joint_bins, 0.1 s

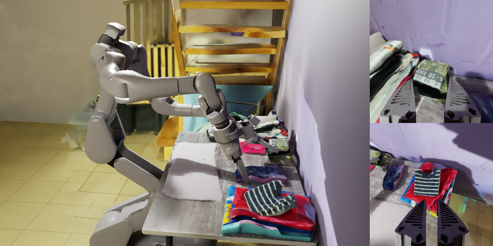R joints 8 -77 -73 -86 68 -70 26, 443 -433 208, 36 19 -91, 31 -95 -8, 36. L joints 51 -1 17 -77 -22 30 36, 613 177 74, 84 21 -50, 24 -97 0, 112. Base. Camera 379 -1748 892, -11 93 -34, 99 12 0

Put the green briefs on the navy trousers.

128 128 128 128 128 128 128 80 128 128 128 127 128 129 128 151 128 128 128
